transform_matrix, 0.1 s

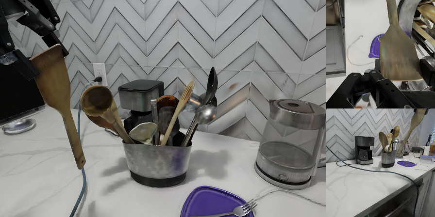R 363 -128 402, 36 -23 -91, 91 30 28, 60. Camera 224 -418 436, 78 50 -38, 54 -84 -2
matrix: -0.210 0.909 0.359 0.363 0.926 0.303 -0.226 -0.128 -0.314 0.285 -0.906 0.402; gripper: 0.060

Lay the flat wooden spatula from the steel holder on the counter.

matrix: -0.177 0.931 0.319 0.352 0.971 0.218 -0.099 -0.096 -0.162 0.293 -0.943 0.382; gripper: 0.020
